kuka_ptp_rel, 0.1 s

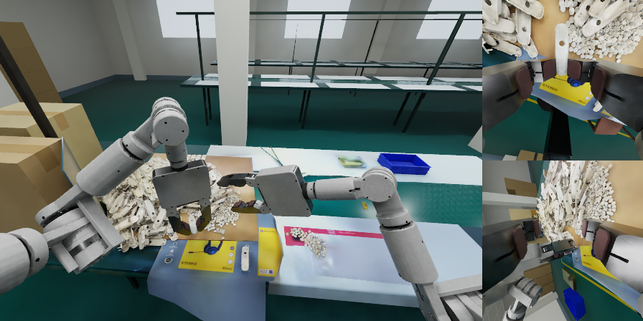R joints 142 -76 -109 -92 64 79 65, 582 41 163, 43 77 -47, -23 -40 -88, 101. L joints -149 -97 141 -86 -48 123 -90, 517 170 52, 0 0 -100, 34 -94 1, 18. Torso joints 172. Base. Camera 57 -1 662, 83 0 -55, 0 -100 0

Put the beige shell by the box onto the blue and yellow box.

L: PTP_REL {A1 1.24, A2 -3.05, A3 4.53, A4 -2.77, A5 -1.66, A6 -1.72, A7 1.55}
L: GRIP(16.9)
